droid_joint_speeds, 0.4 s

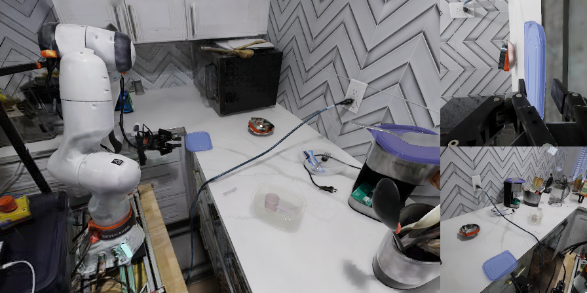R joints 48 17 32 -148 -84 83 76, 307 285 19, 94 -33 -8, -7 5 -100, 34. Camera 114 -558 577, 36 74 -57, 90 -44 -1

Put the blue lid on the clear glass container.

[0.03, 0.10, -0.03, 0.01, -0.07, -0.06, 0.02, 0.61]
